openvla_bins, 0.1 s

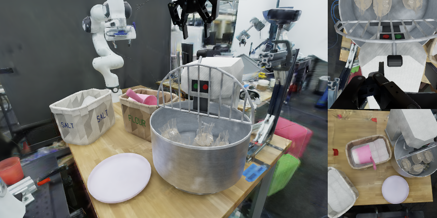R 97 -222 485, 23 76 61, -83 -17 52, 64. Camera 508, -4 -91 -40

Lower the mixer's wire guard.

130 128 126 128 128 128 186
